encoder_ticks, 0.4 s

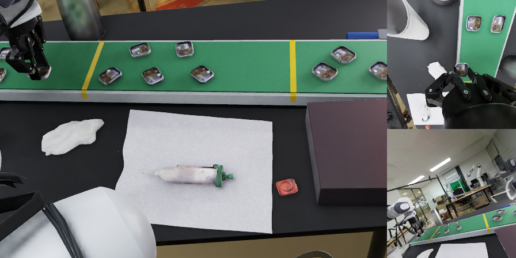R joints 39 28 -15 -111 14 140 105, 570 264 112, 2 3 -100, 100 -2 1, 39. Camera -123 -204 748, 63 14 -76, 9 -99 -11
2491,2370,1877,780,2210,3643,3248,39

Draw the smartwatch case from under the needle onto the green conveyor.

2471,2541,1888,1058,2203,3515,3290,0
